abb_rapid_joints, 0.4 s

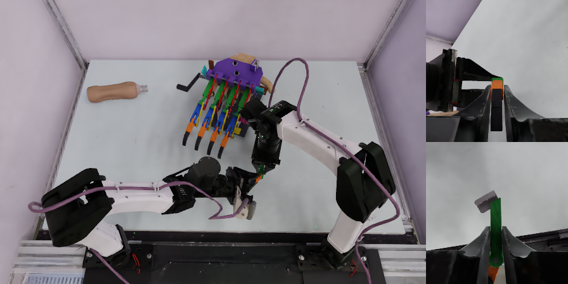R joints 36 101 80 -66 4 51, 239 -110 102, 9 -3 -100, -24 -97 1, 13. L joints -60 86 36 31 20 60, 186 -81 139, 14 -94 -30, -63 15 -76, 13. Camera -174 18 958, 51 2 -86, 2 -100 -1
T_ROB_R: MoveAbsJ [36.5,100.7,79.8,-66.2,4.1,50.6], vmax, fine, tool0;
T_ROB_R: g_MoveTo 13.3;
T_ROB_L: MoveAbsJ [-60.0,86.4,36.0,30.9,19.7,59.9], vmax, fine, tool0;
T_ROB_L: g_MoveTo 13.4;

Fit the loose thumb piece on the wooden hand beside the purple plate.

T_ROB_R: MoveAbsJ [36.5,100.7,79.8,-66.2,4.1,50.7], vmax, fine, tool0;
T_ROB_R: g_MoveTo 33.6;
T_ROB_L: MoveAbsJ [-59.9,86.3,36.1,30.9,19.6,60.4], vmax, fine, tool0;
T_ROB_L: g_MoveTo 0.4;
